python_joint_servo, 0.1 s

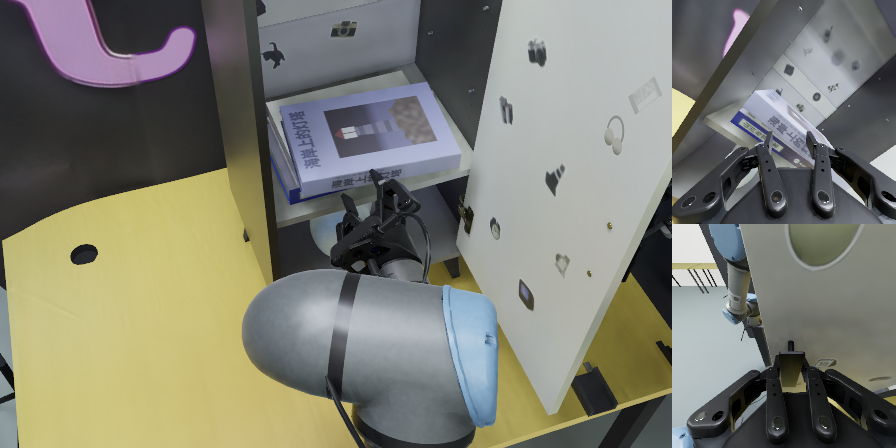R joints -78 -56 -123 -77 144 -74, 268 -223 557, -2 82 -57, 100 3 0, 33. L joints -119 -122 -123 62 116 -44, 547 32 424, 100 -6 -4, -2 -74 67, 54. Camera -190 322 1307, 60 -20 -77, -32 -95 0
right.servo_j([-1.368, -0.977, -2.143, -1.346, 2.512, -1.288])
right.gripper.move(0.033)
left.servo_j([-2.083, -2.122, -2.140, 1.079, 2.025, -0.770])
left.gripper.move(0.054)

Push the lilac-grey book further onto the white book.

right.gripper.move(0.000)
left.servo_j([-2.081, -2.116, -2.142, 1.073, 2.017, -0.235])
